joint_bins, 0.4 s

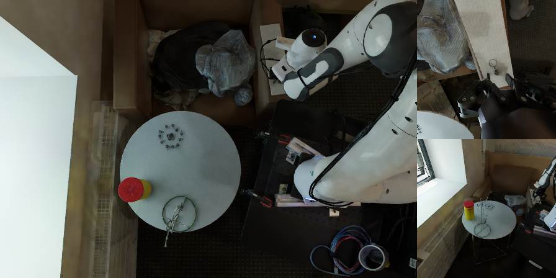R joints -76 34 6 -143 -31 175 -137, 190 -377 -50, 1 2 -100, -100 -10 -1, 49. Camera 370 111 1011, 4 -15 -99, -96 -29 0

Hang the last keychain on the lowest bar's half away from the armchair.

130 129 126 127 128 131 129 144
